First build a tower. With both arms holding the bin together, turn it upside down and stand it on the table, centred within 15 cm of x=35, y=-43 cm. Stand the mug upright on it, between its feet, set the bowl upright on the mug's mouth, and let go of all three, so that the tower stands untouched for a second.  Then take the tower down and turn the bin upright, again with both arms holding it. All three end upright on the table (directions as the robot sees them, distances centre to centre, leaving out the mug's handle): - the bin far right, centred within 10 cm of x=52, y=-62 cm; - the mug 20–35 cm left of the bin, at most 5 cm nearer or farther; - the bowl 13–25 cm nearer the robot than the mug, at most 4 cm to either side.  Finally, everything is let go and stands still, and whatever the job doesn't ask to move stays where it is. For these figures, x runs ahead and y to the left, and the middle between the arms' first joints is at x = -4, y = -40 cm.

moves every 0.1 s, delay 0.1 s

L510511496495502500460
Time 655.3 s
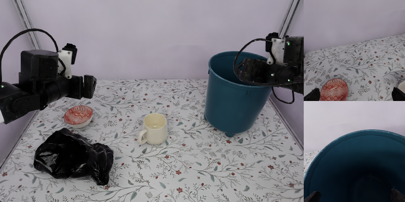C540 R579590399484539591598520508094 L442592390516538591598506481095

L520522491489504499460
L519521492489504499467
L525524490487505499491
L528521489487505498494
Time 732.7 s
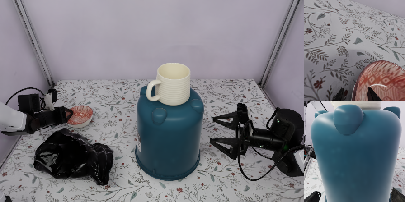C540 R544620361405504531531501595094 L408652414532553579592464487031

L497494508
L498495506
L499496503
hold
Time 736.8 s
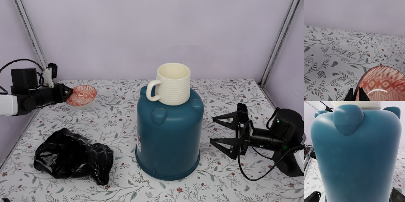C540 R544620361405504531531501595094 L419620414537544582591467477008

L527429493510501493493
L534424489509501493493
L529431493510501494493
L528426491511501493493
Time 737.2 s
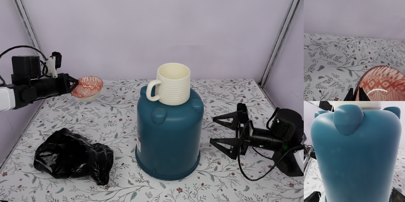C540 R544620361405504531531501595094 L429607410540542581590465474008

L525427490510500493493
L530422487509501492493
L525431489510501493493
L524426488511501492493
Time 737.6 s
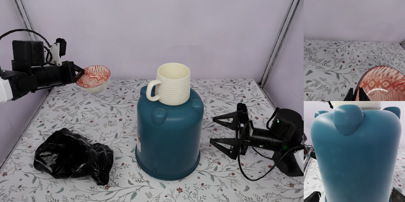C540 R544620361405504531531501595094 L439593406544540581588463470008

L524426487509500492493
L530420485509500492493
L525430488510501492493
L524433488509501492493
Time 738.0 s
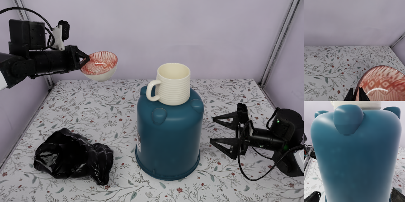C540 R544620361405504531531501595094 L448577401547537580586463466008

L524438488506500492493
L532429484506500492493
L542422482508502490493
L544430482507502491493
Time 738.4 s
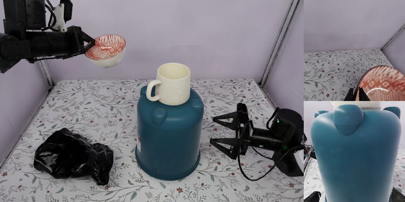C540 R544620361405504531531501595094 L457561395550533580584462462008

L543439484505501492493
L541452487504501493493
L538460489504500493493
L535466490504500492493
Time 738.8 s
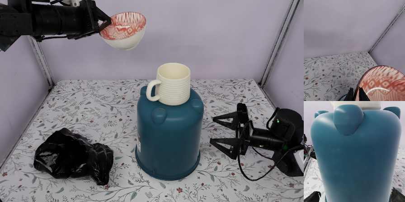C540 R544620361405504531531501595094 L472545387556529577581461456008

L522472496504498492493
L525472496505499491493
L529472496506499491493
L540468493507501490493
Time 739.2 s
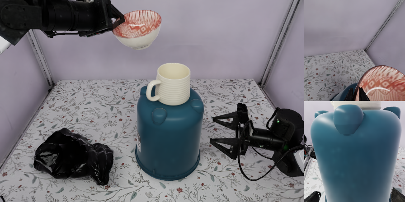C540 R544620361405504531531501595094 L480543384557531576580461455008

L533470495507501490493
L531481499505500491493
L529490503503499493493
L528490505504499493493
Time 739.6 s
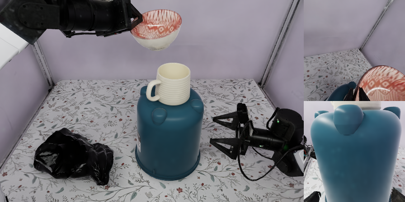C540 R544620361405504531531501595094 L492542380560530574579462451008

L528497505502500494493
L521501506500499496493
L514499508500498496493
L511496508501498495493
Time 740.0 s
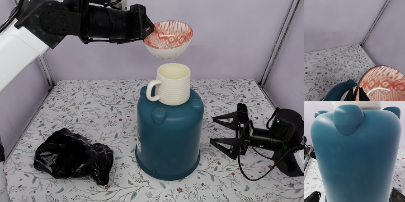C540 R544620361405504531531501595094 L499548381560536572580465451008

L510494507501498494493
L510491506502498493493
L512491507502499493493
L512490507503499492493
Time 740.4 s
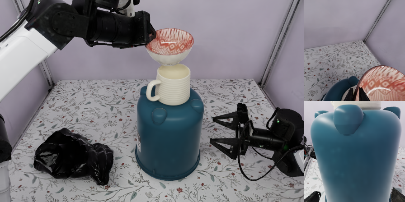C540 R544620361405504531531501595094 L500553381557541571582467453008

L512489507503499492493
L511486507503499491493
L512488507503499492493
L511488507503499492493
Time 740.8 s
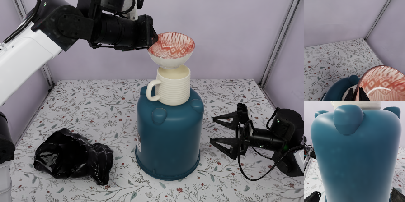C540 R544620361405504531531501595094 L501555382557543570582468453008

L510485506504499491493
L509480505504499490493
L508478505505499490493
L508478505505499490493
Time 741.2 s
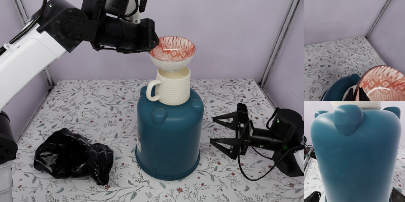C540 R544620361405504531531501595094 L501557382556545570583469454008

L508478505505499490493
L508478505505499490493
L508479505505499490493
L506480505505499491493
L505484504504499493493
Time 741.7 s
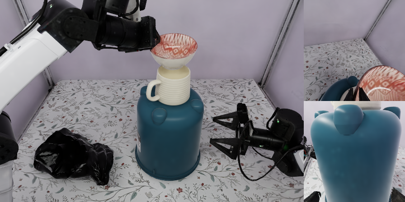C540 R544620361405504531531501595094 L503555383557542571582466454008

L503489503503500496493
L502494501
L501498500
hold
